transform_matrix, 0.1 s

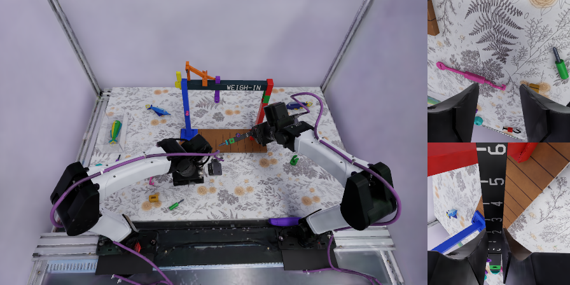R 355 -149 164, 67 7 -74, -68 -34 -65, 16. L 211 126 115, 32 -9 -94, -95 -7 -31, 49. Camera -199 42 899, 57 -4 -82, -3 -100 2
right matrix: 0.296 -0.679 0.672 0.355 -0.939 -0.337 0.074 -0.149 0.176 -0.652 -0.737 0.164; gripper: 0.016
left matrix: 0.038 -0.947 0.318 0.211 -0.993 -0.071 -0.094 0.126 0.112 -0.312 -0.943 0.115; gripper: 0.049

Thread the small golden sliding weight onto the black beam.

right matrix: 0.297 -0.679 0.671 0.355 -0.939 -0.337 0.075 -0.149 0.175 -0.652 -0.737 0.164; gripper: 0.000
left matrix: 0.067 -0.983 0.170 0.186 -0.997 -0.057 0.060 0.165 -0.049 -0.173 -0.984 0.101; gripper: 0.050
